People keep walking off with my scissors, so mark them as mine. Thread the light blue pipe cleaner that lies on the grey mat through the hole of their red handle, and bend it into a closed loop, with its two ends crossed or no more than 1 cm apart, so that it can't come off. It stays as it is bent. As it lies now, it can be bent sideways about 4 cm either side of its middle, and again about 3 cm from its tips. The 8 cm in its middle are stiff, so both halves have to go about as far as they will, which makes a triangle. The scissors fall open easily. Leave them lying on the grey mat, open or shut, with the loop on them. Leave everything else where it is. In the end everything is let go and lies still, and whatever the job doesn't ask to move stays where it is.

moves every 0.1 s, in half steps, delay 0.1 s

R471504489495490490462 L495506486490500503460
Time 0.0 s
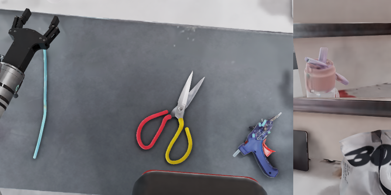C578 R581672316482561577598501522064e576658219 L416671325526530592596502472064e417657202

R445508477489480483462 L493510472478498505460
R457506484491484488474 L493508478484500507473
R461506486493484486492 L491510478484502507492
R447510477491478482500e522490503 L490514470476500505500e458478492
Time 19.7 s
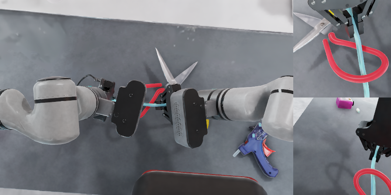C578 R480693277435575511486474596008e583640250 L453693281500598519472518406006e400619262

R500500506522472499500 L496502500498518502494
R500498506520472499500 L496500502500522502494
R500498508520470499500 L498500504500526500494
R498498508520470501500 L498502504498528500494
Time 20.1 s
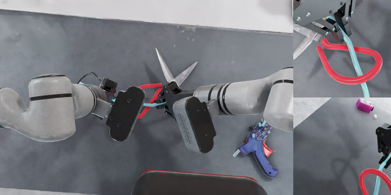C578 R480693278433574508466460585008e584637252 L453693281503598518456518412006e399618262

R498498506518472501500 L498502504498530500494
R496498508518472501500 L498500504498532500494
R496498508518470503500 L498500504498532500494
R496498506518470503500 L500500506498532500494
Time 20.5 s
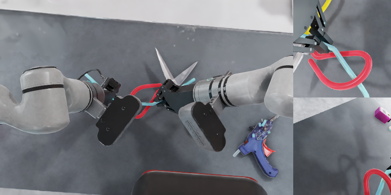C578 R480693279431573503448448567008e584635255 L454694282507598516436517425006e396615260

R496498506516472503500 L502500504500534500494
R494496508516472503500 L502500504500534500494
R492498506516472503500 L502502504498534500494
R490496503516472505500e482508505 L500502504498536500494
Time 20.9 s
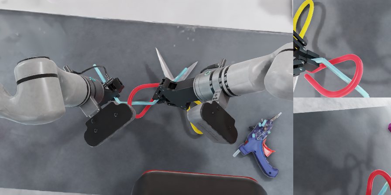C578 R479693281430571498436438546008e582634256 L455694283512598513418517445006e395613260

R490496503516472505500e482510503 L502500502498536500494
R490496501514474505500 L502500500498534502494
R490496501512474507500 L502500500498534502494
R488496501512474507500 L504500500498536500494
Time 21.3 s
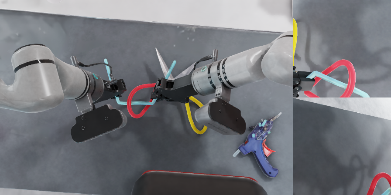C578 R478693282429569492431432524008e578635258 L456694284514599508406516469006e395612260

R488496501512476505500 L504500500498536500494e504504502
R488494499512476507500 L504500500500534500494
R488494501512476507500 L506500498498534500494
R488496499512476507500 L506500498498536500494
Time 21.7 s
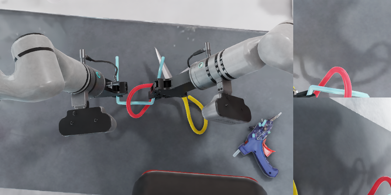C578 R477693282428567485432427503009e574635259 L457694284516599504401516496006e396612261

R488496497512476507500 L506500498498536500494
R488496497510478507500 L506502496498536500494
R488494497510478507500 L508502496498536500494
R488494497510478507500 L508500494498536500494
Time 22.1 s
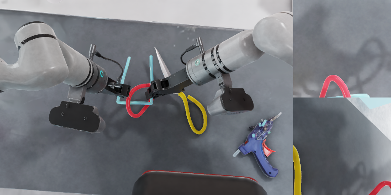C578 R475693282427566479436425484009e570634262 L459694284516599499404516523006e398611263

R486494495510476507500 L508500494498536500494
R490494497506486506500 L504500496498520500494
R492494496
R496494498
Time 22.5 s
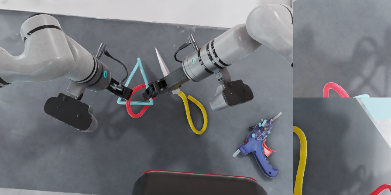C578 R474693282428565474442424472008e565634263 L460694283516599495410517541006e400611265

R496496498
R496496498
R496496498
R498496500
R498496500
R498496500
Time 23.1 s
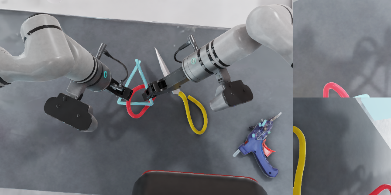C578 R474693282428564474442423472008e565634263 L460694283516599495410517541006e400611265

hold
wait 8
R502498500500500500510
R504496502500500500510
R520482507500500500506 L498504500
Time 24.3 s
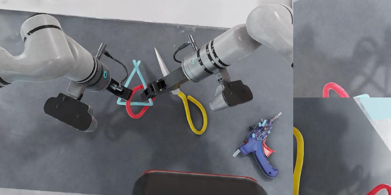C578 R473692282427563474443423472014e566633263 L460694283516599494410517541006e400611265

R539472510 L498508500502500498494
R545462510 L492532498505500490494
R548462507 L488550497509500481494
R544460502 L478558495509496481494
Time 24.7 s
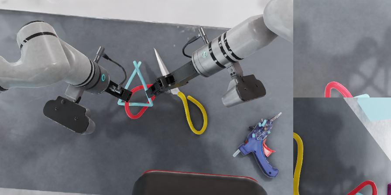C578 R479684283427563473444422472018e571631264 L459698283521598497412520543006e397614261

R538466498 L482552495507496484494
R530476498 L486542495505498488494
R524482499 L490530497505498490494
R520484497 L494522498504498492494
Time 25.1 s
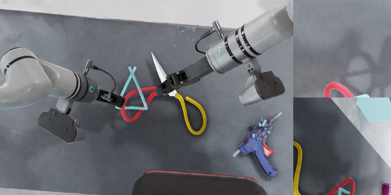C578 R484676282427563474444422472018e577627263 L456708282531595503414527543006e389620250

R518488497 L494516498502498494494
R518492499 L496512498
R516494499 L498510498502498496494
R514496499 L498510500
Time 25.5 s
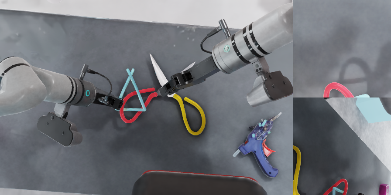C578 R487672281427563474444422472018e579625263 L455711282535594504415530543006e387622245

R510500499 L498508500
R508504502 L498508500502500496494
R506506502 L498510500
R506508502 L496510500502498496494
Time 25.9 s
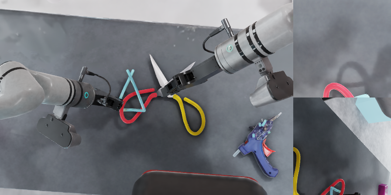C578 R487670280427563474444422472018e580625263 L455713282537593505416531544006e387624243

R506508502
R506508502
R506506502
R504504502
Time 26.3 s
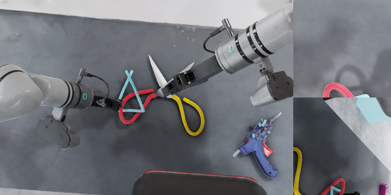C578 R488671281427563474443423472018e581625263 L454714282538592506416532544006e386624242

R502504500
hold
hold
hold
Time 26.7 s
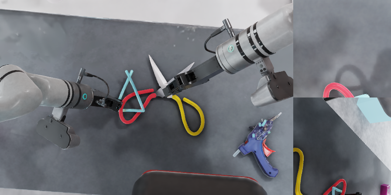C578 R488671281427564474443423472018e581625263 L454714282538592506416532544006e386624242

hold
L502498500500500500514
L502500500500500500507
L500500500500500500505
hold
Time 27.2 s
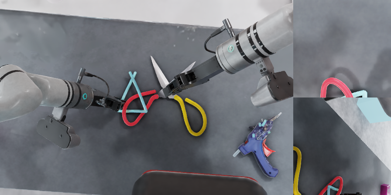C578 R488671281427564474443423472018e581625263 L454714282538592506416532544014e386624242

hold
hold
L482462499
L466424498
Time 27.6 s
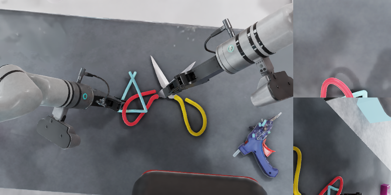C578 R488671281427564474443423472018e581625263 L454712282539592506416532544014e385623241

L448412501
L442416501
L440416503
L440418505
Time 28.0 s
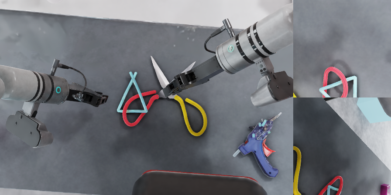C578 R488671281427564474443423472018e581625263 L446694282539592507416532544014e380611238

L462454502
L482488501
L496502498
hold
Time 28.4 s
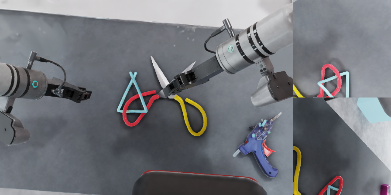C578 R488671281427564474443423472018e581625263 L440686283539592507416532544014e378603235

hold
hold
hold
hold
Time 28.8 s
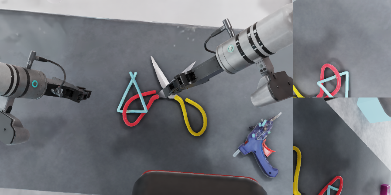C578 R488671281427564474443423472018e581625263 L440686283538592507416532544014e378603235

hold
hold
hold
hold
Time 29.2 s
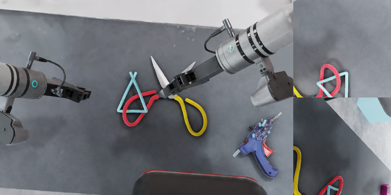C578 R488671281427564474443423472018e581625263 L439686283538592507416532544014e378603235

hold
hold
hold
hold
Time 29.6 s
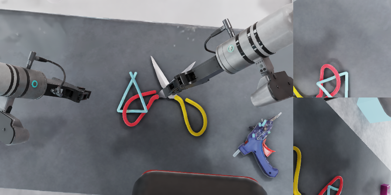C578 R488671281427564474443423472018e581625263 L439686283538592507416532544014e378603235

done
